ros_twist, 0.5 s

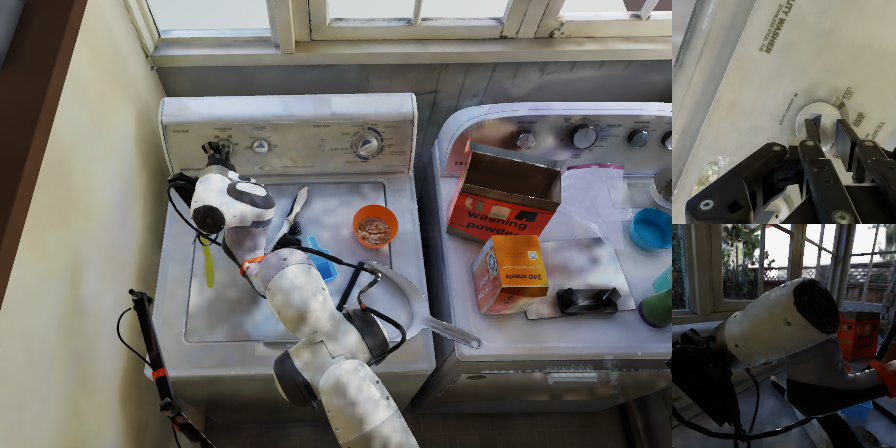R 738 640 117, 82 30 -49, 29 52 80, 16. Camera 16 155 1239, 46 11 -88, 24 -97 0

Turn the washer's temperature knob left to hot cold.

twist: {linear: {x: -0.001, y: 0.000, z: 0.001}, angular: {x: -1.49, y: -0.53, z: 0.90}}
gripper: {position: 0.016}
